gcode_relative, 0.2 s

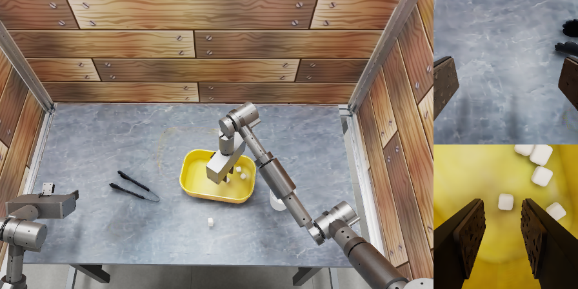R 482 -60 62, -1 -1 -100, 82 -57 0, 27. L 373 437 146, 59 -1 -81, 0 -100 1, 78. Camera -34 -44 1188, 49 1 -87, 1 -100 -1

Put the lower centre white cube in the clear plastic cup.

T1 G91 G1 X-0.7 Y0.4 Z-8.6 A-0.1 B0.3 C0.6 S26.0
